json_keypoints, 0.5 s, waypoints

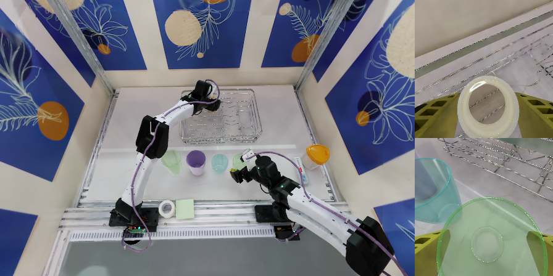R 208 -160 66, 66 46 -59, 58 -81 2, 92. L 570 -37 93, 65 -40 -65, -51 -86 2, 64. Camera -118 -7 854, 51 0 -86, -2 -100 -1
{"right": {"points": [128.6, -215.2, 137.8, 175.0, -114.4, 65.5, 240.4, -205.5, 67.4]}, "left": {"points": [492.2, 10.6, 170.3, 549.2, -73.1, 93.4, 591.7, -0.5, 91.9]}}

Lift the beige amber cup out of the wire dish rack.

{"right": {"points": [103.7, -235.6, 170.8, 147.1, -132.9, 99.0, 213.0, -224.3, 96.4]}, "left": {"points": [483.7, 14.5, 202.9, 554.3, -52.7, 129.7, 575.8, -15.9, 129.1]}}
